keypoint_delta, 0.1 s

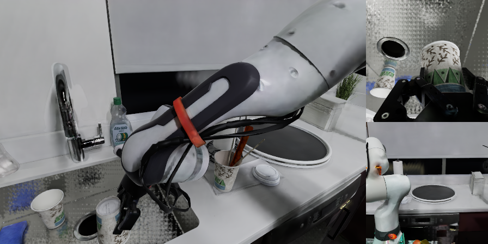R -162 444 330, -45 88 -18, 36 -1 -93, 70. Camera 441, 2 41 91, 100 -4 0

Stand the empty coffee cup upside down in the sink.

R497567504498497498494500506
